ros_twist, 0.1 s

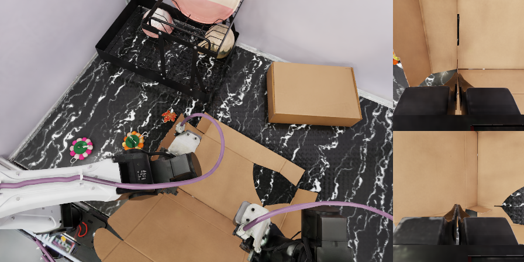R 156 -125 158, -9 70 -71, 98 -7 -19, 0. L 226 98 63, 43 -2 -90, -5 -100 0, 1. Camera 146 -20 750, 31 17 -94, 45 -89 -1

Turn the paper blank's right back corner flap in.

right_twist: {linear: {x: -0.065, y: 0.046, z: -0.020}, angular: {x: -0.26, y: -0.23, z: 0.63}}
right_gripper: {position: 0.000}
left_twist: {linear: {x: 0.000, y: 0.000, z: 0.000}, angular: {x: 0.00, y: 0.00, z: 0.00}}
left_gripper: {position: 0.000}
